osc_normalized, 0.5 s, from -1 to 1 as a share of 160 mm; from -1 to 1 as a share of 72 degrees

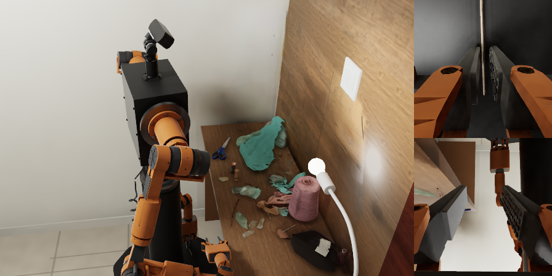R 152 -203 40, 15 85 -50, -99 17 0, 38. L 137 119 -335, 0 0 -100, 100 2 0, 10. Base. Camera -240 -1331 1359, 26 78 -56, 95 -31 0

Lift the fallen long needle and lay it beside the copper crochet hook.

[0.000, 0.000, 0.000, 0.000, 0.000, 0.000, -0.11, -0.036, 0.036, -0.017, 0.006, 0.004, 0.010, 0.69, 0.000, 0.000, 0.000]
